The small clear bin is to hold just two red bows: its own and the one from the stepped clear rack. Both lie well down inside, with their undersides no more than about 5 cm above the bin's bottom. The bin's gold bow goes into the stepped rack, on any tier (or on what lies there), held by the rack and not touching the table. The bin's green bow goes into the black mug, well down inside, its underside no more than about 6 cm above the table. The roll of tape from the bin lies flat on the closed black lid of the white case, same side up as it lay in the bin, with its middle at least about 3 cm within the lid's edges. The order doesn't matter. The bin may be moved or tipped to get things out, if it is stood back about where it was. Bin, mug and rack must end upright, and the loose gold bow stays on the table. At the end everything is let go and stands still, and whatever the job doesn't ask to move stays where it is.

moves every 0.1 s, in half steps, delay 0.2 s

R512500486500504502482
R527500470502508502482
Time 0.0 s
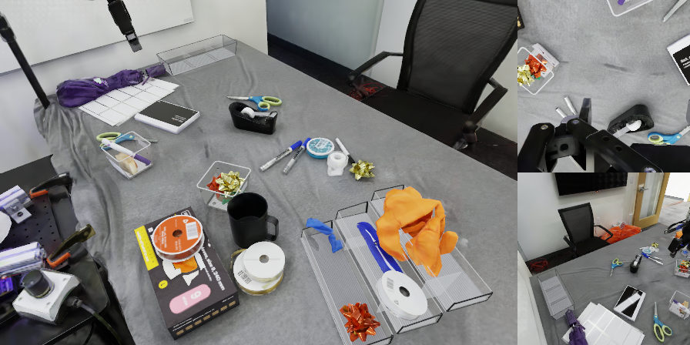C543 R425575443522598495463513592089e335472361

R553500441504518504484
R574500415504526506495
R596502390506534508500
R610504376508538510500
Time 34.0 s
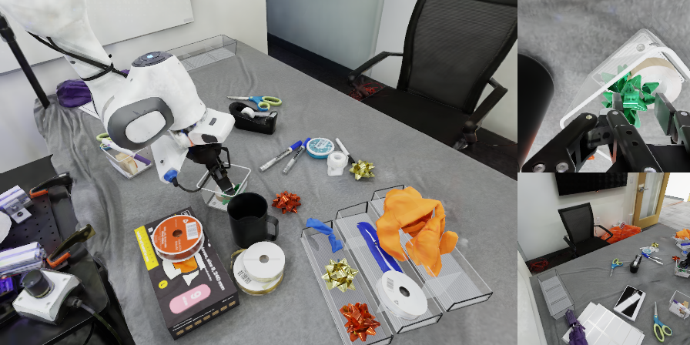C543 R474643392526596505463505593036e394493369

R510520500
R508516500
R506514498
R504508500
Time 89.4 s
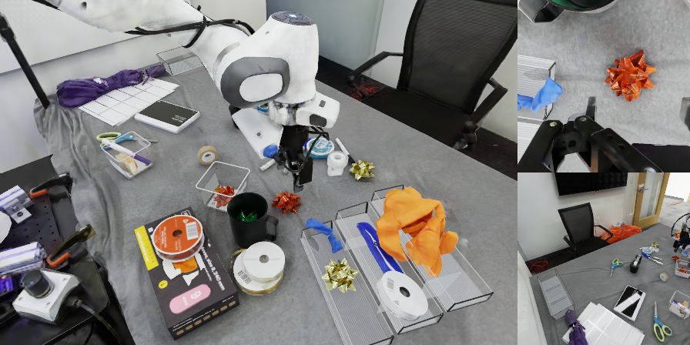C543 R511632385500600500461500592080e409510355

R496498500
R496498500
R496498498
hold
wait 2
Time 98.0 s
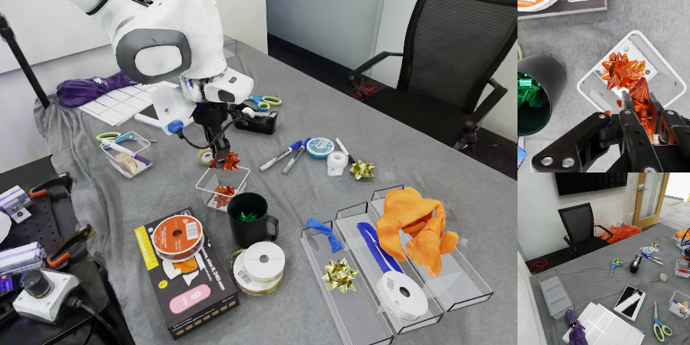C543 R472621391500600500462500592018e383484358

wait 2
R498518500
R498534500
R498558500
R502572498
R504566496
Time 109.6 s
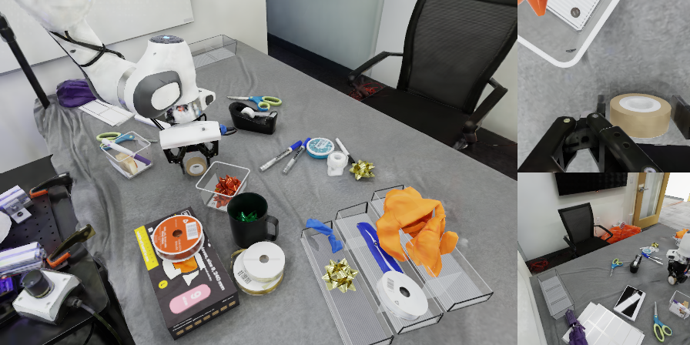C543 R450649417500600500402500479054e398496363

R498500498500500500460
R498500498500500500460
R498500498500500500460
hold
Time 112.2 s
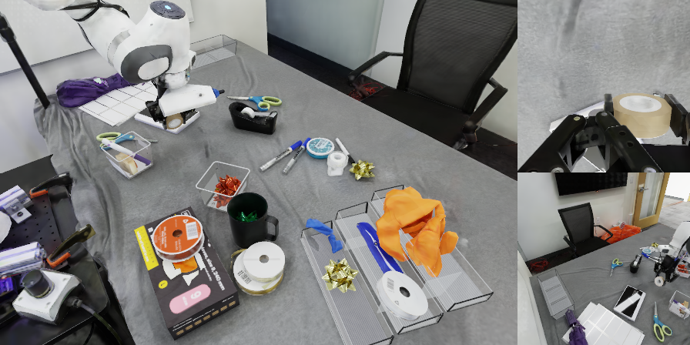C543 R429632454473592529417493444052e402501354

R419484682553458541490
R423482675551460539490
R429480663547462539490
R446488631539468533490
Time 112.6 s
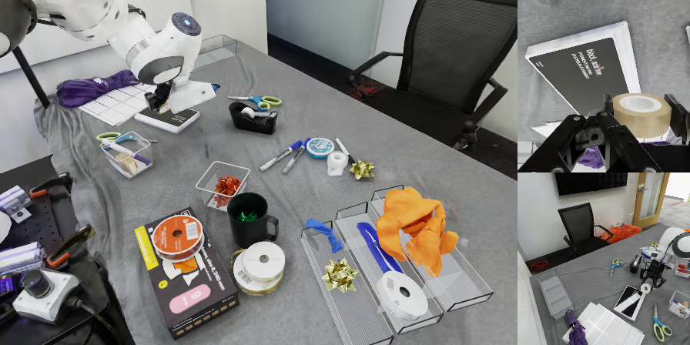C543 R416632477453578540431495428052e414518357

R462494603534474527490
R481502568526484520490
R493504540518490514490
R502494520512492510490
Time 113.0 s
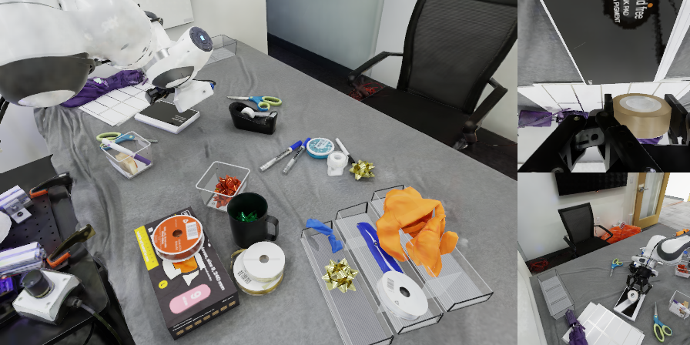C543 R409635492440568543440498420052e420534363

R504486508508492508490
R504480504506492504490
R504478502506492504490
R500478502506492504490
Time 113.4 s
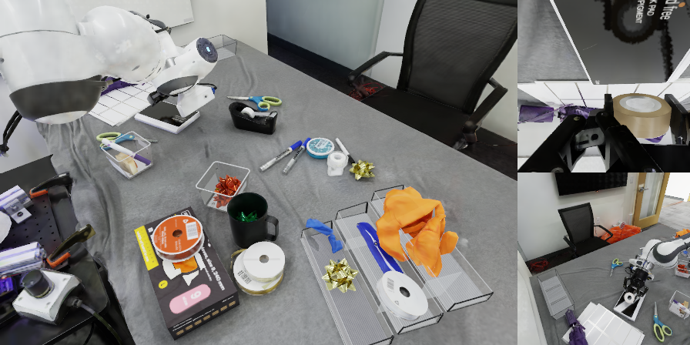C543 R408638495438563545440499420052e421541364

R500478502506492504490
R500478504504494504490
R500482506
R498490504
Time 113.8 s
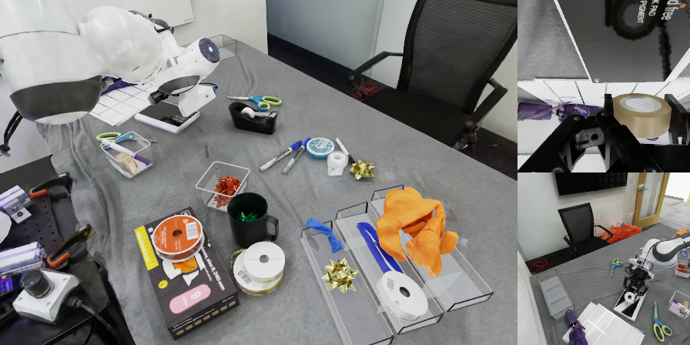C543 R409637495436562545442500418052e421541364

R498496502
hold
R500502496
R502502496
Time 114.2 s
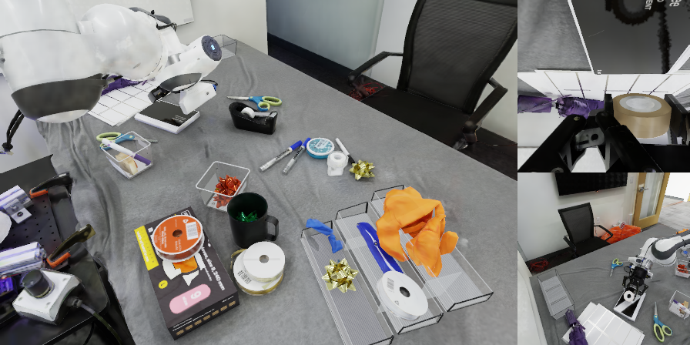C543 R408635496435561545443500418052e421541365

R502502496
R502516496
R502526496
R502528496
R500532498
R500532502
R500532506
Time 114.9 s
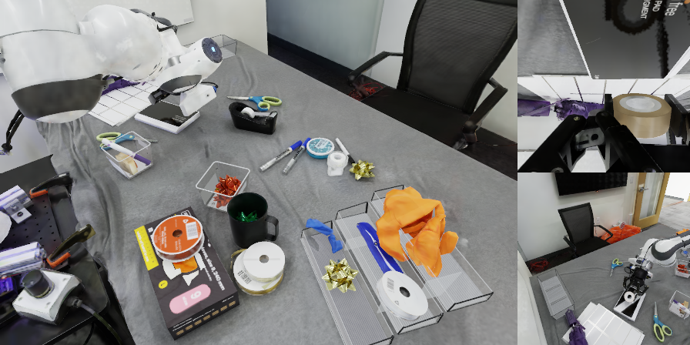C543 R408636495435561544443499418052e421541365

R500530508
R500530510
R500530510
R502530510
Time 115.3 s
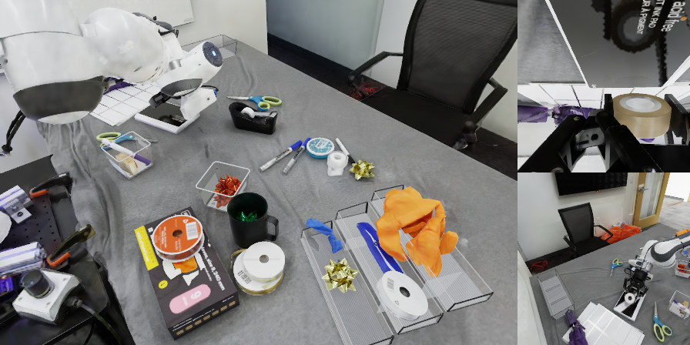C543 R408639494434562543444499417052e421542366

R502526510
R502520510
R502516510
R502514510
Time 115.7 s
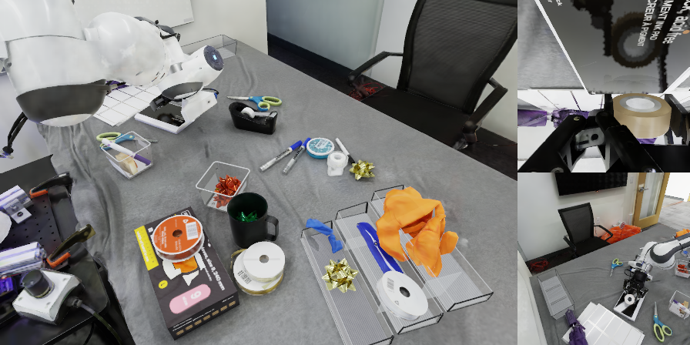C543 R408642494434561543444498417052e421543366

R502514508502502498526
R502512506502502498526
R502508504502502498526
R502504502502500498519
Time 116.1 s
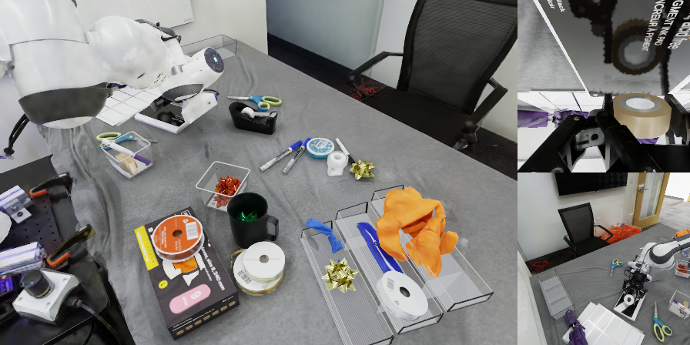C543 R408643495434561544443499418059e421545367

R502502500500500498509
hold
hold
hold
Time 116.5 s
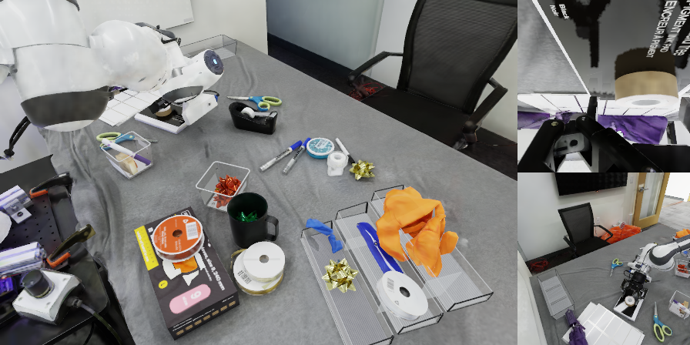C543 R408644496435561545443500418078e421546367

R498496498
R498496498
R498496498
R498496498
R498496498
R498496498
R498496498
R498496498
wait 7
R504482496
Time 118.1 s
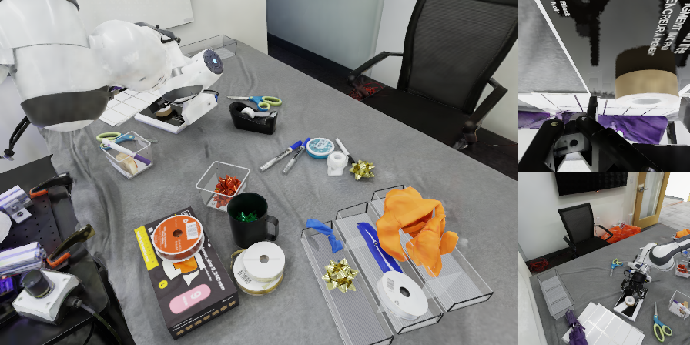C543 R408644496435561545443500418078e421546367

R506464496
R512430492
R514402486
R518372476
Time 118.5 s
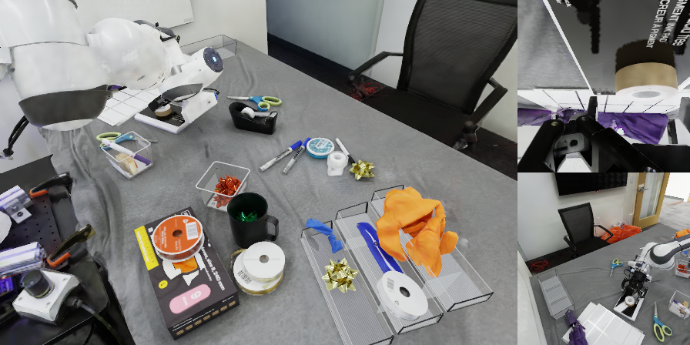C543 R409641496435561546443500418078e421544366

R523354468
R521360466
R519374468
R510406474
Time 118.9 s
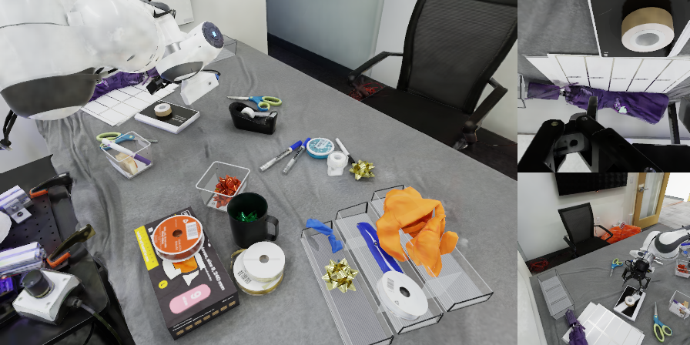C543 R413620494436562546442502418078e420535360

R504432482
R500460490
R498478494
R498486498502498506500
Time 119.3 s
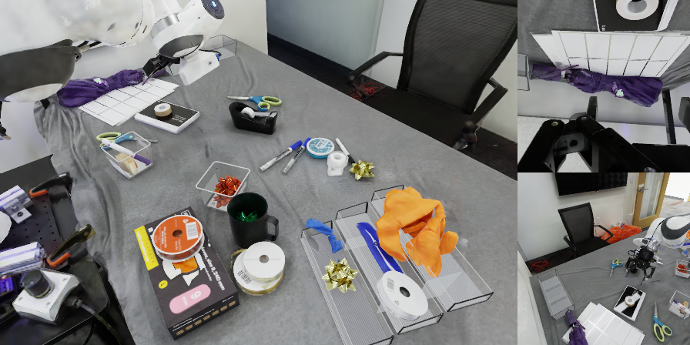C543 R415610492437563545443501418078e418527356

R498488498502498506500
R500488498502498506500
R502486500502500506500
R504488500
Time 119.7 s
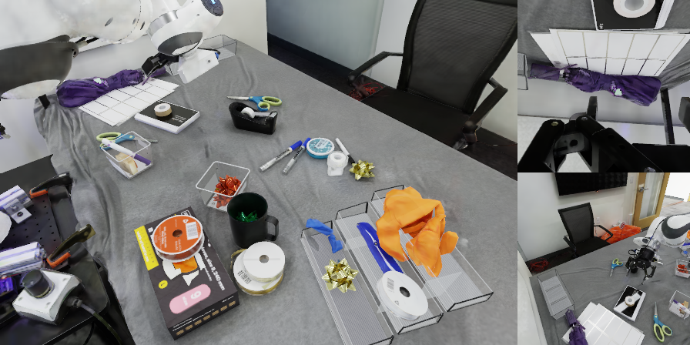C543 R415609491437563545443500418078e417526356

R506490500
R506494500
R504496502
R502498502
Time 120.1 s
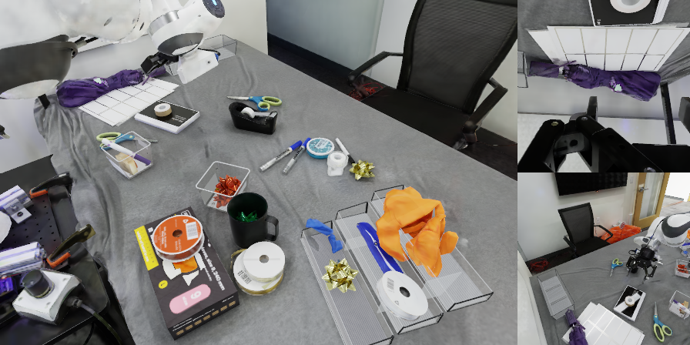C543 R415608491435561545442499418078e417526356

hold
hold
hold
hold
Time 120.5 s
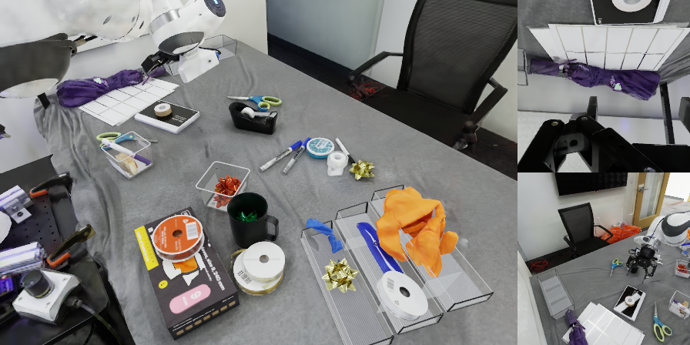C543 R415607491435561545443500418078e417526356

hold
hold
hold
hold
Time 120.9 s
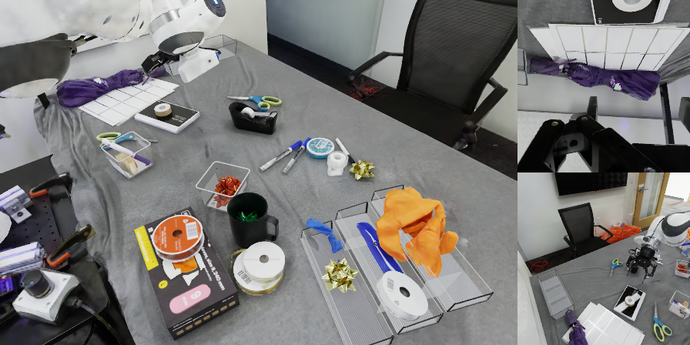C543 R415607491435561545443500418078e417526356

hold
hold
hold
hold
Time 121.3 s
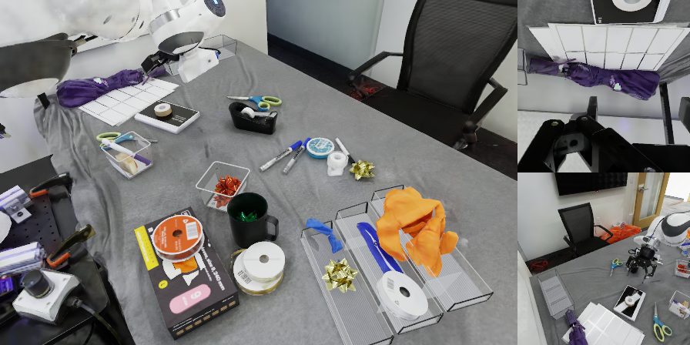C543 R415607491435561545443500418078e417526356

hold
hold
hold
hold
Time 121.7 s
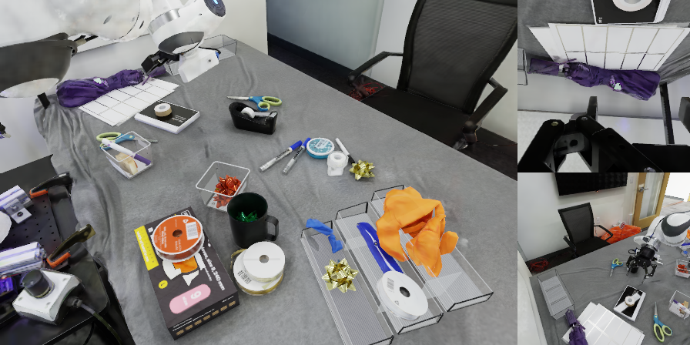C543 R415607491435561545443500418078e417526356

done
